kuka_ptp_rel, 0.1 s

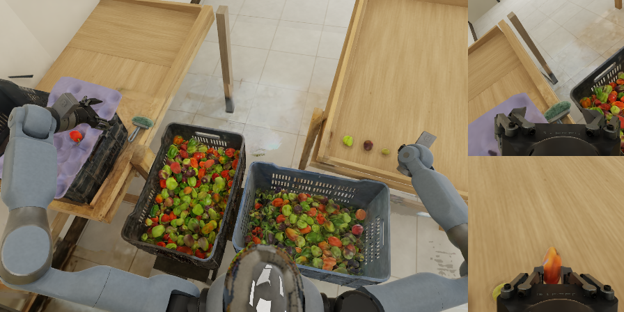R joints -155 -19 114 80 127 -24 50, 605 -600 49, 50 -38 -78, -60 -80 0, 24. L joints 78 37 -37 -63 -71 10 57, 610 535 356, 66 -20 -72, -65 -63 -42, 85. Camera -5 1 1161, 47 9 -88, 4 -100 -8

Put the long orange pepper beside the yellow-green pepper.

R: GRIP(18.4)
L: PTP_REL {A1 -1.13, A2 -1.47, A3 3.30, A4 4.05, A5 -3.71, A6 3.22, A7 2.96}
L: GRIP(85.5)
